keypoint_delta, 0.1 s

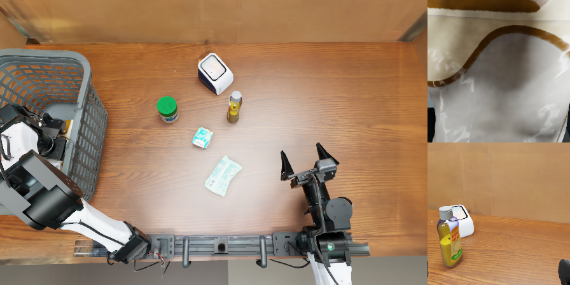R 242 697 216, -21 0 98, 98 -1 21, 98. L -514 838 252, -23 97 3, 97 23 -6, 95. Camera 896, 0 95 33, 100 0 0

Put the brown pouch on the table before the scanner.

R500500500500500500500500500 L500490501492500503501500501
